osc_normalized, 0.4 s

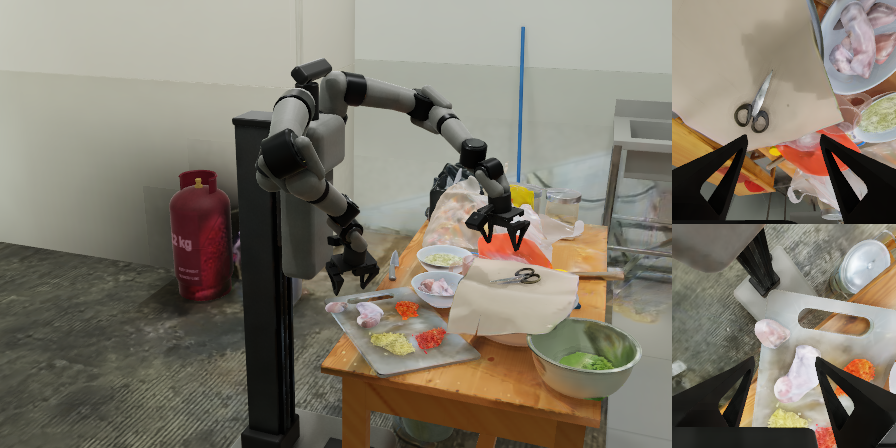R 178 -90 78, -18 17 -97, 66 75 1, 75. L 531 76 189, 13 7 -99, -85 52 -7, 86. Base. Camera 738 -1677 865, -33 88 -34, 94 35 0

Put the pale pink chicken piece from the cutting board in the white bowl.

[-0.141, -0.011, -0.016, 0.095, 0.105, 0.028, -0.79, 0.269, -0.048, -0.020, 0.104, -0.059, -0.109, -0.94, 0.000, 0.000, 0.000]
